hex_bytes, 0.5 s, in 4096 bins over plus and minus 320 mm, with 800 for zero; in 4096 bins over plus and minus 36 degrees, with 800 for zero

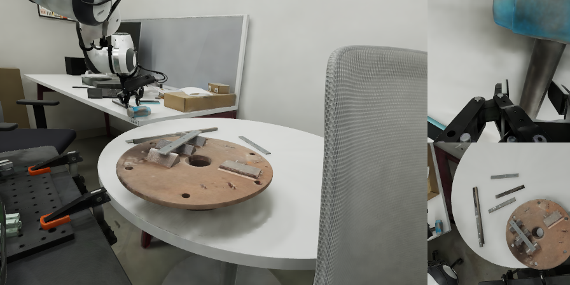R -378 268 1171, 2 94 34, -67 26 -69, 46. Camera 298, 3 34 94, 100 -9 0

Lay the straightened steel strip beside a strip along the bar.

82279F5817F081A89172C
